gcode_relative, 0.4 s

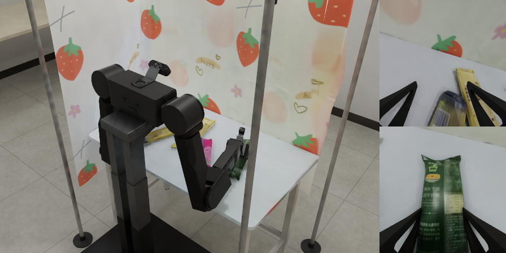R 422 -202 20, 63 22 -75, 34 -94 1, 74. L 445 214 78, 92 -3 -38, 9 -95 30, 99. Camera -909 -1002 1225, 63 53 -56, 64 -76 0

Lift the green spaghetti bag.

T1 G91 G1 X-0.7 Y-1.1 Z46.6 A0.2 B-0.2 C0.3 S33.1
T2 G91 G1 X0.1 Y0.0 Z0.1
